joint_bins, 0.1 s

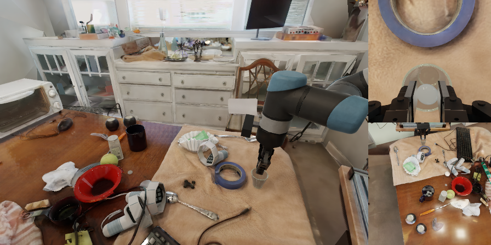R joints -196 -93 137 -134 -90 -25, 385 27 88, 1 0 -100, 15 -99 0, 19. Camera 370 510 511, 46 -72 -52, -85 -53 -1

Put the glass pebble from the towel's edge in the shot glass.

128 128 128 128 128 128 96
